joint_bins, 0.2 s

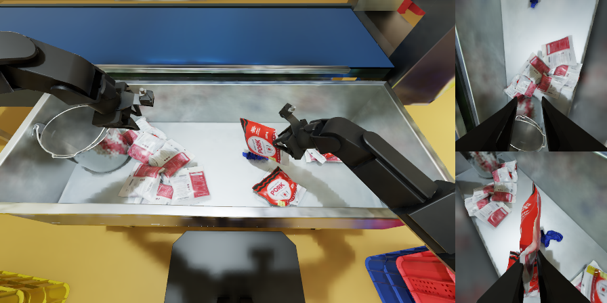R joints -18 35 35 -102 -44 18 55, 509 -118 233, 36 57 -74, 80 -59 -6, 15. L joints 90 -60 -111 103 52 -34 -44, 517 276 323, 23 -15 -96, -97 -3 -23, 40. Torso joints 103. Base. Camera 217 25 682, 50 1 -87, 1 -100 -1

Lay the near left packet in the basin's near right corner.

135 131 123 113 134 101 149 0 128 111 127 134 109 128 137 102 128 128 128 128
